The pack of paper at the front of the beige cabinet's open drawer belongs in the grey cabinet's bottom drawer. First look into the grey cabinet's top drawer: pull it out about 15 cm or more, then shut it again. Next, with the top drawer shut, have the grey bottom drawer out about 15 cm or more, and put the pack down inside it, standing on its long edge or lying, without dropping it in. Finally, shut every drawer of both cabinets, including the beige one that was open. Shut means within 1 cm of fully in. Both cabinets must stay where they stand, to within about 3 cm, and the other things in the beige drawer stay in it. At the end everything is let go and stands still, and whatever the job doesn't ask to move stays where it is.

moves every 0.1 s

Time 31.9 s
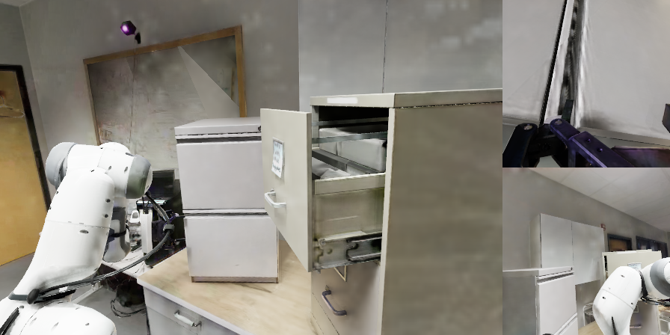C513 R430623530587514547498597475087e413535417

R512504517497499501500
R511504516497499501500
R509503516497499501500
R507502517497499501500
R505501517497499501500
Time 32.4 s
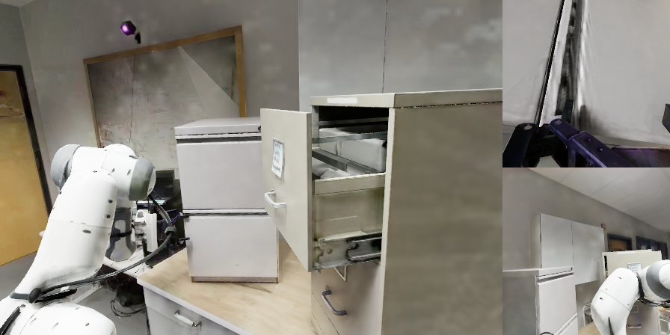C513 R433624533587514547498597475087e414537419

R504500517497499501500
R503502515497499501500
R503504513497499501500
R502508510497499500500
R502512508497499500500
R502520505497499501500
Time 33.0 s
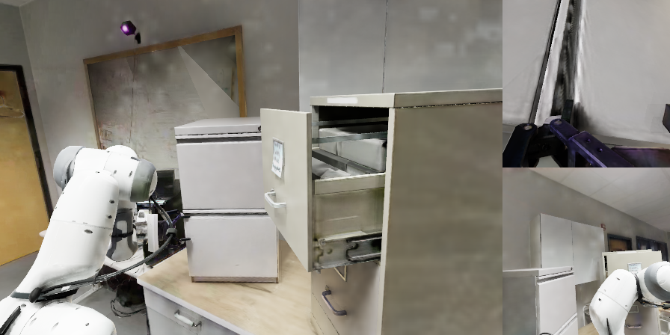C513 R434625534587514547498597475087e414538420

R501526502497499501500
R500536499497499501500
R500547494497499501500
R499547485496499502500
R497547476495499504500
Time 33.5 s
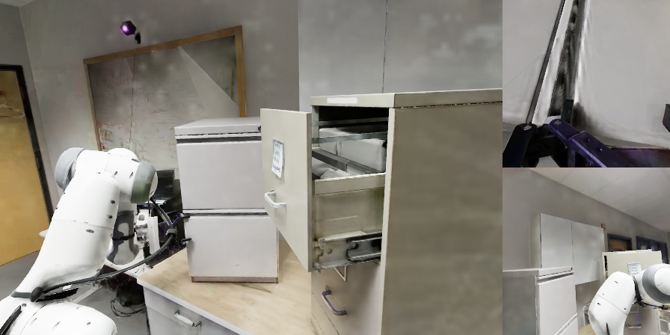C513 R434625535587509548502597478088e414539421

R495547461494500506500
R494547446493500506500
R494547448493500506500
R493547438492501507500
R493547447492501507500
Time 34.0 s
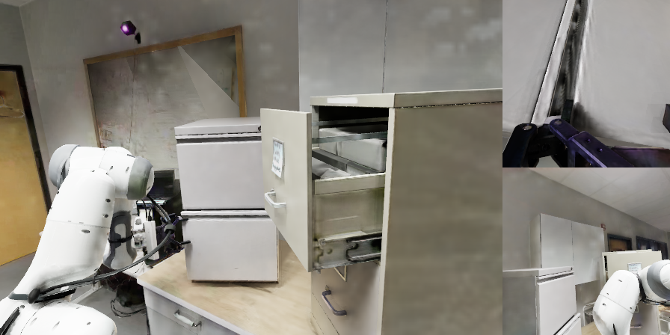C513 R434625528586506550504598480088e413536418

R493547440491502508500
R492547433491502508500
R493547441491502508500
R493547449491502508500
R493548444491502508500
